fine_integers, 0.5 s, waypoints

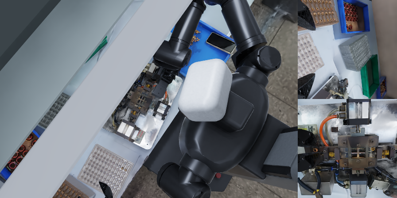R 308 -111 151, 26 9 -96, 96 11 27, 9. L 271 454 249, 76 -30 -58, -36 -93 1, 92. Camera 137 210 1288, 13 -19 -97, -83 -55 0
30817,-11107,15135,19712,22317,3638,883,27061,45417,24861,26015,-4859,13381,9240

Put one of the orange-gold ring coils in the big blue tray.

25461,-25030,14979,21114,22018,529,0,27061,45417,24861,26015,-4859,13381,9240
